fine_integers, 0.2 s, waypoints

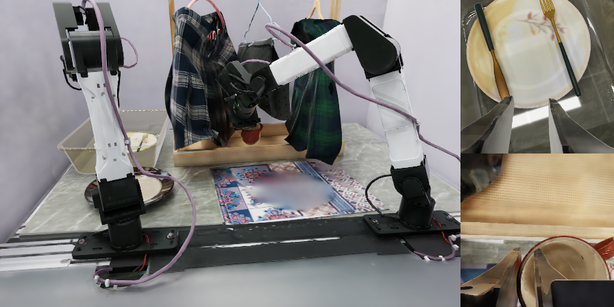R 370 23 130, 85 -1 -52, 7 -99 13, 13. L 462 415 197, 86 -21 -47, -29 -95 -12, 28. Camera -544 151 439, 91 -9 -39, -10 -99 0
36968,2286,12957,26648,1977,14947,1259,46182,41508,19695,25993,-4853,15911,2770

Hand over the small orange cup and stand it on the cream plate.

33413,1957,13861,26706,3088,15546,0,40578,38990,20128,25703,-6316,14481,2842
